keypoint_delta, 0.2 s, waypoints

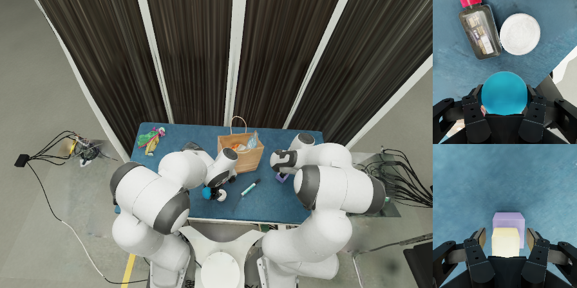R 388 1152 551, 0 100 0, -69 0 -73, 57. L -28 1140 430, -29 95 -15, 45 0 -89, 55. Camera 1229, 1 85 53, 100 -1 0

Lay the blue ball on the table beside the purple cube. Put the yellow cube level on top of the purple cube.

R503453499520501520480501480 L509496499481499535516499463
